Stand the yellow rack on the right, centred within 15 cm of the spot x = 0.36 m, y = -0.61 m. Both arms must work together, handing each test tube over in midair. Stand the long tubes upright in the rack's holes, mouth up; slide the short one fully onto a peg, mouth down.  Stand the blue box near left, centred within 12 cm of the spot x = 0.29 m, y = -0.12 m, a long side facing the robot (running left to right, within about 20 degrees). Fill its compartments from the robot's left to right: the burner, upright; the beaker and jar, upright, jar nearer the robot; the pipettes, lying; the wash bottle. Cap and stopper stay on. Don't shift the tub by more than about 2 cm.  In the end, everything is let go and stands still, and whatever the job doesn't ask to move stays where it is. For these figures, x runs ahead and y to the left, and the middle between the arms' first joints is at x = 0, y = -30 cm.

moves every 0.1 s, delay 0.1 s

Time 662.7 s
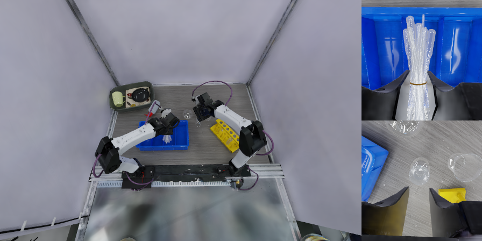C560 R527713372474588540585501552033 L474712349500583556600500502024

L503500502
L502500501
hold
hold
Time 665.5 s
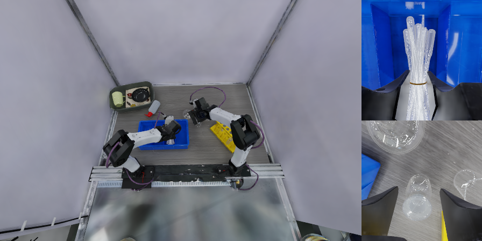C560 R524729377474587541585501552070 L477734352502581559600496502024

R501507496 L496507495497501502490
R499502499 L496506495497501502490
L496506495497501502490
R499498500 L496505495497501502490
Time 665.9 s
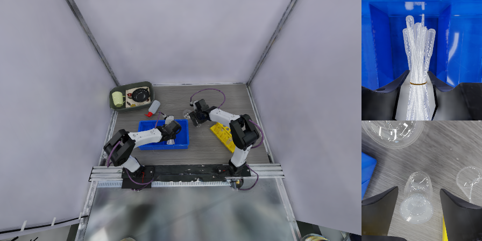C560 R525732376475588540585501552070 L477735352502581559600497502024

L497505495
L497504495
L497503495
L497503496
L497503496
L498502496
L498502497
L499501498
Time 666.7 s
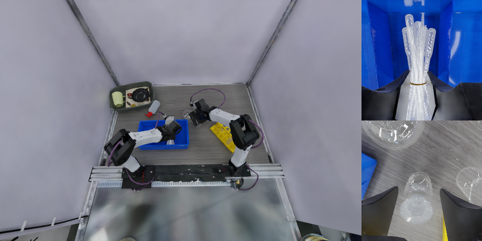C560 R525732376474588540585501552070 L477736352501581558600498501024

hold
R500499500500500499460 L499500499500499500514
R500499500500500499460 L499500499500499500514
R500499500500500500460 L499500500500499500513
R500499500500500500460 L504495506503499498500
